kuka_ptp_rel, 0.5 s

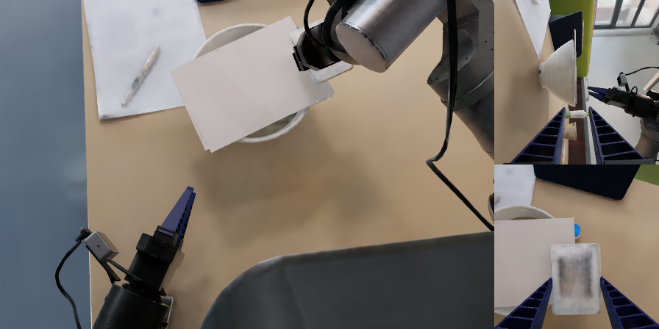R joints -52 -30 27 -90 -38 91 -68, 496 -133 160, 39 13 -91, 32 -95 0, 65. L joints 19 22 -28 -91 0 -35 -6, 308 95 109, 89 -46 0, 0 0 100, 33. Camera 135 28 885, 26 -3 -96, -12 -99 0

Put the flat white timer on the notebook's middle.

R: PTP_REL {A1 -4.57, A2 10.04, A3 5.00, A4 2.99, A5 7.62, A6 3.17, A7 12.37}
R: GRIP(54.0)
L: PTP_REL {A1 -0.04, A2 0.13, A3 -0.18, A4 -0.01, A5 0.40, A6 -0.05, A7 0.28}
L: GRIP(33.6)
